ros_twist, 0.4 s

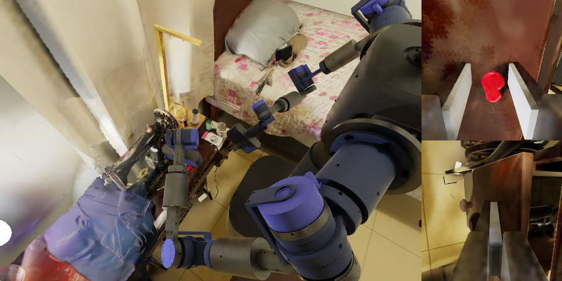R 356 3 96, 46 17 -87, 89 -1 46, 0. L 453 229 177, 0 -22 -98, -97 -24 6, 29. Camera 124 574 1071, 29 -48 -83, -85 -53 1

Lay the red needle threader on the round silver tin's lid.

right_twist: {linear: {x: 0.006, y: 0.001, z: 0.000}, angular: {x: 0.00, y: 0.00, z: -0.01}}
right_gripper: {position: 0.000}
left_twist: {linear: {x: 0.001, y: 0.000, z: 0.002}, angular: {x: 0.00, y: 0.00, z: 0.00}}
left_gripper: {position: 0.028}
